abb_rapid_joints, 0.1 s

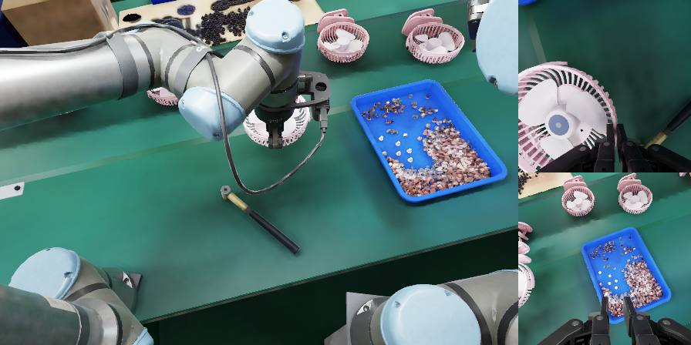R joints -73 -54 -112 -78 83 15, 370 -366 416, 47 0 -88, 0 -100 0, 19. L joints -124 -89 -114 -59 98 49, 348 -49 188, 17 2 -98, -98 -11 -17, 6. Camera -76 -102 738, 51 12 -85, 12 -99 -7
T_ROB_R: MoveAbsJ [-72.7,-53.9,-111.8,-78.4,83.1,15.4], vmax, fine, tool0;
T_ROB_R: g_MoveTo 19.4;
T_ROB_L: MoveAbsJ [-124.0,-89.2,-114.1,-59.5,98.4,49.3], vmax, fine, tool0;
T_ROB_L: g_MoveTo 6.1;

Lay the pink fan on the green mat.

T_ROB_R: g_MoveTo 19.8;
T_ROB_L: MoveAbsJ [-126.4,-89.6,-113.5,-59.7,98.9,46.1], vmax, fine, tool0;
T_ROB_L: g_MoveTo 0.0;
